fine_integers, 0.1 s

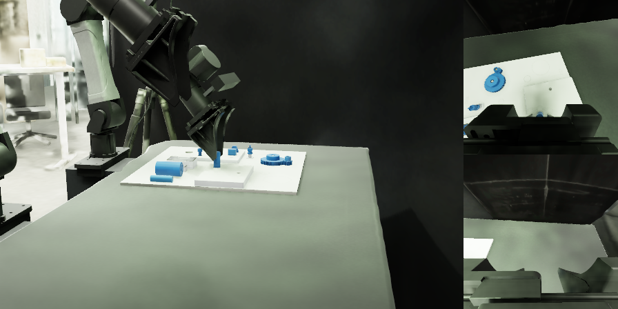R 337 -243 236, 75 2 -66, 3 -100 1, 73. L 303 182 52, 63 -13 -76, -22 -98 -1, 32. Camera 558 -1025 333, -17 96 -22, 98 18 0
33658,-24302,23646,-28584,-549,-13002,7320,30267,18224,5226,28701,-3178,10575,3186

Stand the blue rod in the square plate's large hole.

33655,-24293,23636,-28583,-538,-12993,7323,30152,18482,4802,28775,-3009,10387,3141
